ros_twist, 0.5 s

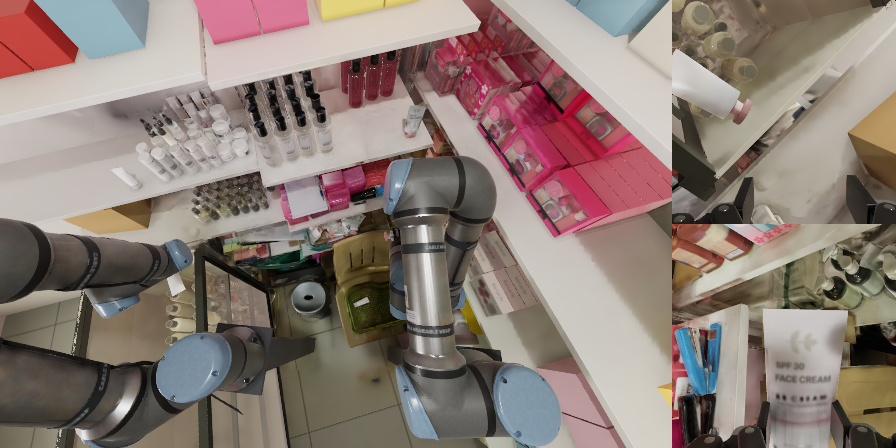R 458 -160 -283, 69 -8 -71, -70 -29 -65, 44. L 267 719 -99, 26 39 -88, 27 85 46, 66. Camera 76 2 650, 41 9 -91, 9 -99 -6

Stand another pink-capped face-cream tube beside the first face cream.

right_twist: {linear: {x: 0.069, y: 0.028, z: 0.279}, angular: {x: -0.73, y: -0.45, z: 0.62}}
right_gripper: {position: 0.005}
left_twist: {linear: {x: -0.030, y: -0.009, z: -0.087}, angular: {x: -0.55, y: -0.11, z: 1.03}}
left_gripper: {position: 0.066}
